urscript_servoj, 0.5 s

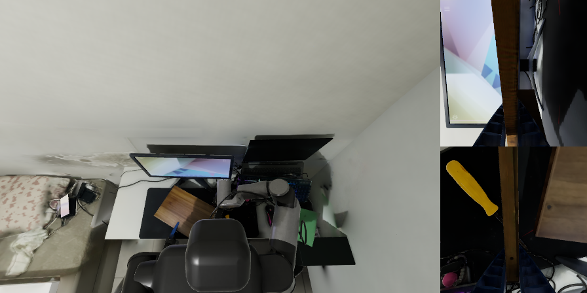R joints -85 -41 95 -105 105 -66 19, 304 -61 98, 0 -1 -100, 34 94 -1, 13. L joints 30 37 -43 -87 -148 60 18, 204 201 107, 95 -31 0, 0 0 -100, 11. Camera 76 -38 1239, 48 -1 -87, -2 -100 0
servoj([-1.4774, -0.7113, 1.6542, -1.8376, 1.8310, -1.1550, 0.3317]) # right
rq_move(222) # right
servoj([0.5167, 0.6503, -0.7541, -1.5269, -2.5820, 1.0440, 0.3083]) # left
rq_move(228) # left

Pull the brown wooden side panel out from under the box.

servoj([-1.5201, -0.7646, 1.5983, -1.9096, 1.7770, -1.2110, 0.3387]) # right
rq_move(255) # right
servoj([0.4946, 0.6732, -0.7601, -1.5044, -2.5987, 1.0561, 0.2882]) # left
rq_move(255) # left
